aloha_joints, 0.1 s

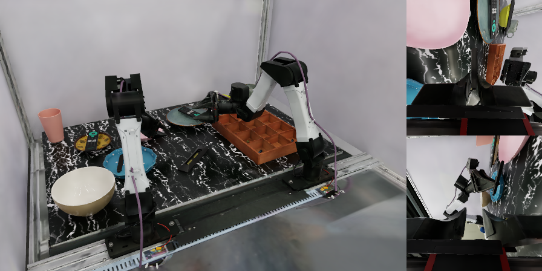R joints 15 116 50 66 -54 90, 378 -37 158, 36 93 -1, -1 0 -100, 40. L joints -13 111 64 7 36 -46, 422 86 82, 47 -71 -53, 2 -59 81, 16. Camera -633 421 705, 78 -37 -51, -44 -90 0
[-0.226, 1.946, 1.121, 0.115, 0.625, -0.797, 0.19, 0.269, 2.031, 0.867, 1.155, -0.934, 1.574, 0.47]

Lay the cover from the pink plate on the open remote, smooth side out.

[-0.265, 1.845, 0.904, 0.575, 0.701, -1.111, 0.01, 0.269, 2.031, 0.867, 1.155, -0.934, 1.574, 0.48]
